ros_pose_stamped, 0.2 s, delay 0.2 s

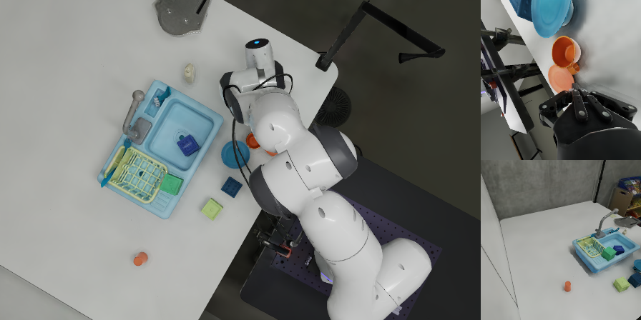R 362 -271 20, -47 43 -77, 55 -54 -64, 2. Camera 391 -66 1319, 1 -4 -100, -88 -48 1
pose: {position: {x: 0.3618, y: -0.2707, z: 0.0198}, orientation: {x: -0.865, y: -0.370, z: 0.140, w: 0.309}}
gripper: {position: 0.0022}

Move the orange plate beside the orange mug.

pose: {position: {x: 0.3603, y: -0.2696, z: 0.0208}, orientation: {x: -0.865, y: -0.369, z: 0.140, w: 0.309}}
gripper: {position: 0.0172}
